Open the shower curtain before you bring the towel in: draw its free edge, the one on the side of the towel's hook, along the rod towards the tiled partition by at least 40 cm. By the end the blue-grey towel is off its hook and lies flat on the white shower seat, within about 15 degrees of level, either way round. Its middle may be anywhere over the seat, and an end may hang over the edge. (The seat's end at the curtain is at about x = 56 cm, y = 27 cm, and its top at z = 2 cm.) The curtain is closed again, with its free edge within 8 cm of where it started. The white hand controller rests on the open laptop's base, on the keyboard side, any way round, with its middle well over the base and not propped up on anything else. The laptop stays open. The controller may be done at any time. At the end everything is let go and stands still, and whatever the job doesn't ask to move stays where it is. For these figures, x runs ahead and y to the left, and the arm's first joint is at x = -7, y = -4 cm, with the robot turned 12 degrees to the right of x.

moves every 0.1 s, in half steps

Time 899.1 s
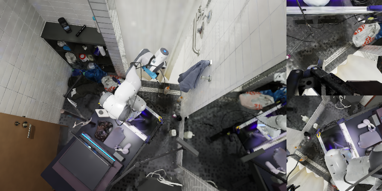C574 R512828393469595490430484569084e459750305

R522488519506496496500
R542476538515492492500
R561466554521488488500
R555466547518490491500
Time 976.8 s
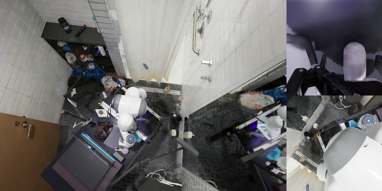C574 R467904244486598486565498424078e482747307

R502528487503504504500
R502522487
R500518487
R496512489
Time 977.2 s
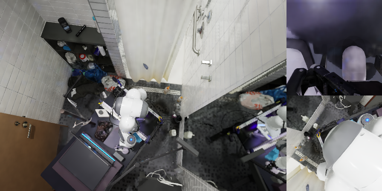C574 R468906243486598487565499424078e484748304

R496508489
R496506489
R496506489
R497506492
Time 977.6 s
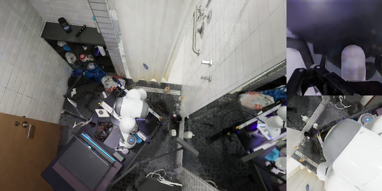C574 R467906243485598487564499423078e485748303

R498506495
R498504499
hold
hold
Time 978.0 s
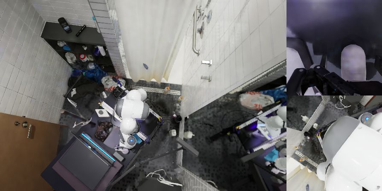C574 R467907242484598487564500423078e486749302

hold
hold
R502498501498500499460
R502498501498500499460
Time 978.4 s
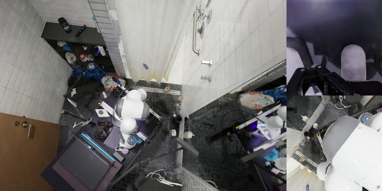C574 R467907242484598487564500423071e486749302

R502498501498500499460
R502498501500500500460
R504500502500500500460
R503500504500500500460
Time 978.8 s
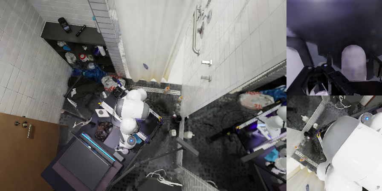C574 R467907242484598487564500423062e486749302

R503500504500500500460
hold
hold
hold
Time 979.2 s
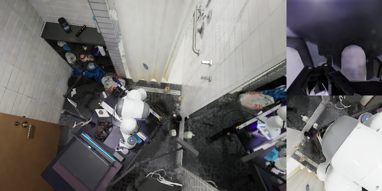C574 R467907242484598487564500423061e486749302

hold
R502472501
R500442500
R496410503
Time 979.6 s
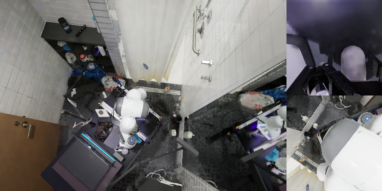C574 R466905242483598487565501424058e484748306

R493384505499502497460
R486364511497502496460
R477354520496502494460
R482386518496502494460
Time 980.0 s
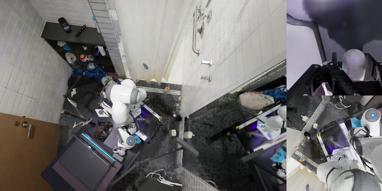C574 R464890243482598488563503423046e469743326

R487422514496500494460e409512634
R494456508497496496460e447512579
R497480507501496498464
R497490507502496501471
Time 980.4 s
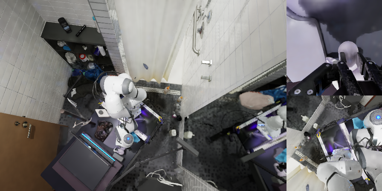C574 R463883244485598486563499422016e460744340

R495496506504496502479
R496496503502498501488
R498494499
R498494499
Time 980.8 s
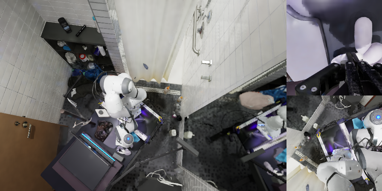C574 R463883244484598487564500423000e460744341

R499496497
hold
hold
hold
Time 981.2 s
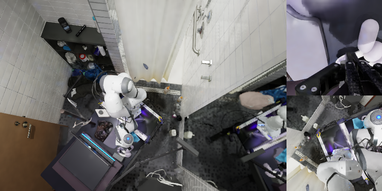C574 R463882244484598486564500423000e459745341

hold
R510492485501504498528
R520482472504506495528
R517484473504506497526
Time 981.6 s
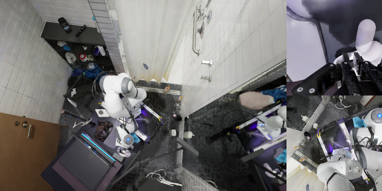C574 R464881243485598487563499422015e459745341

R520480467504506497540
R517482468504508497536
R517484470504508495528
R511490477504506497520
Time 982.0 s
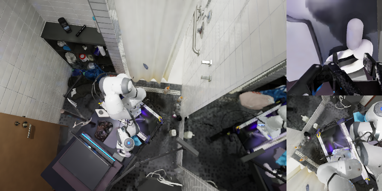C574 R467878239487599489560499420045e459745339

R508492479503504499539
R505496480504504500530
R505496480504504500527
R506494478504504500522
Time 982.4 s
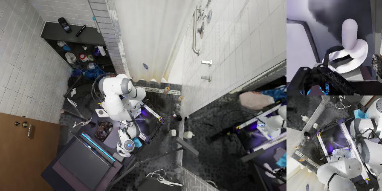C574 R469876237489599490559498419075e458745338

R506494478504506502513
R506496478504506502500
R502498481
R500502487
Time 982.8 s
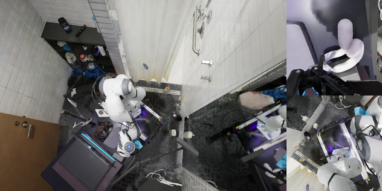C574 R471875235490599491558499418083e459745337

R496504489
R496504494
R496504494
R496504494
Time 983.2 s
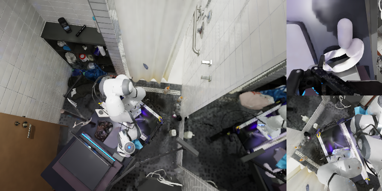C574 R470875235490599492557499418083e460744336

R497504492
R498502495
R500502496
hold
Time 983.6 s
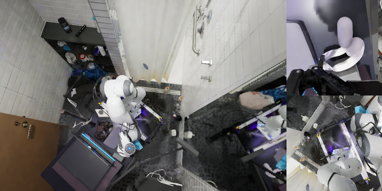C574 R470875234488599493557501418083e461744334

hold
hold
hold
hold
R497510474493508497460
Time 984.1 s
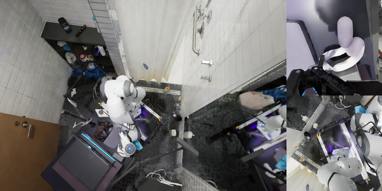C574 R470876234488599493557500418082e462744333

R491522445487516496460
R487526438486518498460
R480536426484522501460
R480540417484524501460
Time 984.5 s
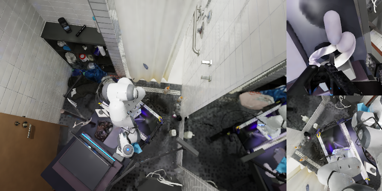C574 R470878226492599486549492413049e467744326

R480536426486522502460
R475544423487520505460
R471550422486518506464
R471542440488514507473
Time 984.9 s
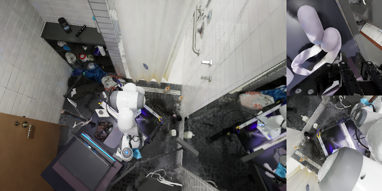C574 R469882216494598481538485409018e479744315

R471532459492506512483
R474542470495504511491
R477552474495504506500
R476564480
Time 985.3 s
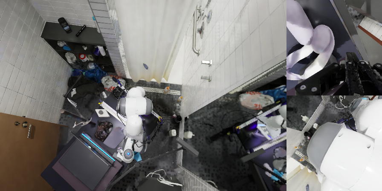C574 R468889211490597477534482408000e491749305

R474574485
R475564492
R478552494
R480518506
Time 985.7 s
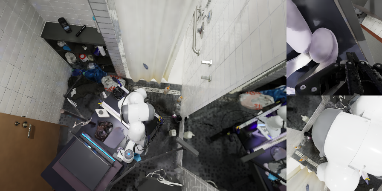C574 R467898210489597478534483408000e494753297

R478488518
R479466530
R480454541
R487450554
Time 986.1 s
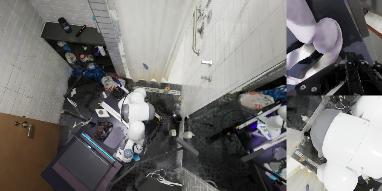C574 R463895211486596477536483408000e494752299

R496450564
R501454572502500492500
R504462575503500490500
R507470579503502488500
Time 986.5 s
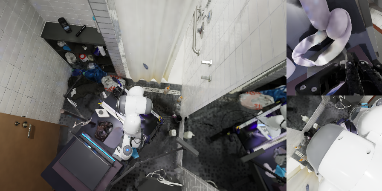C574 R459887217483596476537484409000e488747309

R508478581502502486500e305476611
R507476583501504485500e302486620
R501466580498504486500e311496635
R501440563496504485500e324508655
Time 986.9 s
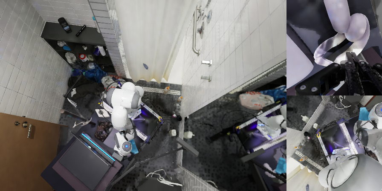C574 R458886227483596480537487408000e470744320

R506420543494502486500
R517430526501512485540
R519452520510522485540
R519474520519530484540
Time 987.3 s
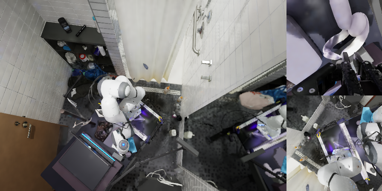C574 R458878231488598483529488405015e455746334

R515486516525532485540
R513492511526532488540
R510494507528532489540
R503496508529534490540
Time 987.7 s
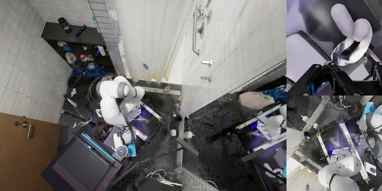C574 R460876233493600496514497401045e454746333

R499498506528534491537
R496498505528534491528
R493498505529534494520
R490498502521522497511
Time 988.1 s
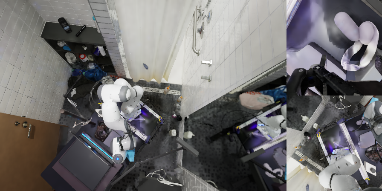C574 R462876234502599513494513401081e457746326

R487498498513512502500
R487500498505504503500
R489500504
R491500505
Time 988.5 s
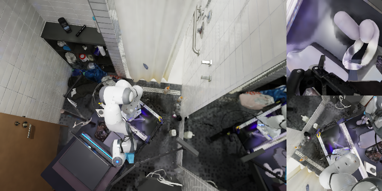C574 R461876234501599516491516402082e460745323

R491500505
R492500503
R496500500
hold
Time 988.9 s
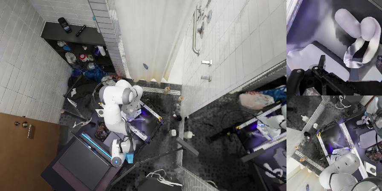C574 R460876234502599517490517402082e460745323

hold
hold
hold
hold
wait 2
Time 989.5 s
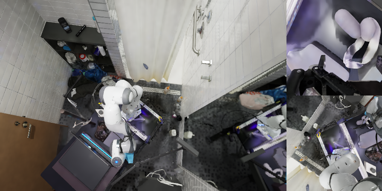C574 R460876234502599517491517402082e460745323

R506508478489488504460
R511516454480476508460
R514526434472466513460
R512536428467460518460
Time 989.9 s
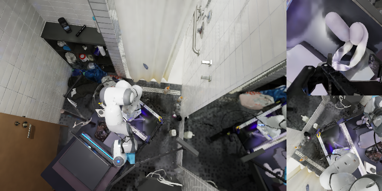C574 R463877227500600508501508400057e463745321

R510540429466458519460
R504538440469462518460
R500528453474470517460
R501528447472470517465
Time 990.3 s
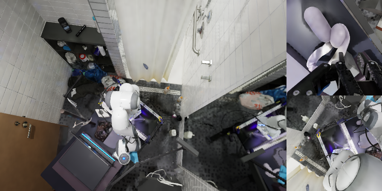C574 R465882219494600494518496402025e471745315

R505532438468466516475
R510560447473472509484
R522586464480480499493
R525602476489490490500
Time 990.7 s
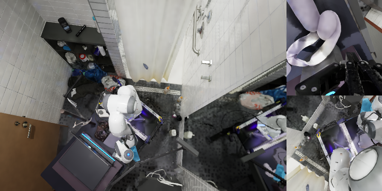C574 R462886212483596480534487407000e466747310

R524604478494496488500
R524584478495498487500
R525562476494500488500
R522536486494500490500
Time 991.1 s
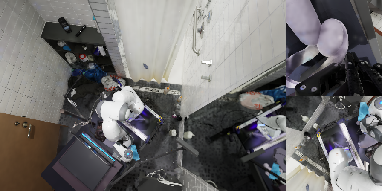C574 R462900211485597480535486408000e455754300

R520516496493500492500
R518498513495500491500
R517488524495500491500
R517480535495500491500
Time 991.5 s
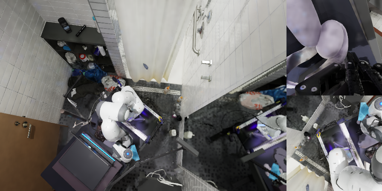C574 R462900211486597479535485407000e455755300

R513470542497498492500
R510462545496498494500
R506458543
R503460544
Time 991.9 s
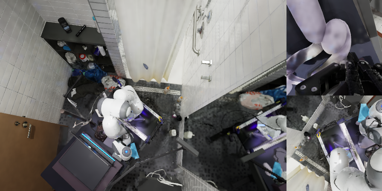C574 R462897216488597479534484407000e458751305

R503464546
R503468546
R502470547
R502472547
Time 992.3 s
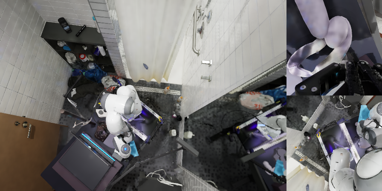C574 R462892221490597479533483407000e464747310

R497474547
R497482539496496505500
R492490530497496507500e578488518
R491498523497496507500
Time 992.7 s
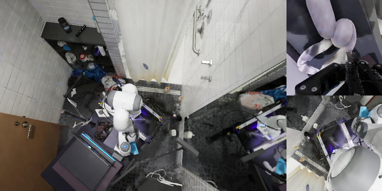C574 R462889225490597479534484407000e475745314

R493500514496498505500
R498500508
R502502505
R505502504
